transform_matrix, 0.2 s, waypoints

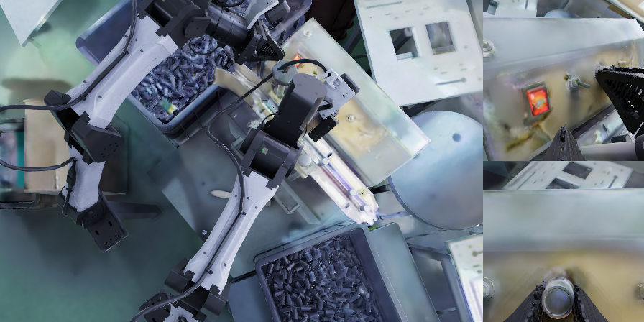R 598 32 318, 82 7 -57, 6 -100 -3, 21. L 558 159 352, 56 -65 -52, -41 -76 51, 0. Camera 316 -47 953, 9 13 -99, 81 -59 0
right matrix: 0.568 0.059 0.821 0.598 0.006 -0.998 0.067 0.032 0.823 -0.033 -0.568 0.318; gripper: 0.021
left matrix: 0.721 -0.412 0.558 0.558 0.072 -0.756 -0.651 0.159 0.689 0.509 -0.515 0.352; gripper: 0.000

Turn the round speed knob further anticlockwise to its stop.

right matrix: 0.491 0.395 0.776 0.597 0.359 -0.904 0.232 0.036 0.793 0.165 -0.586 0.322; gripper: 0.000
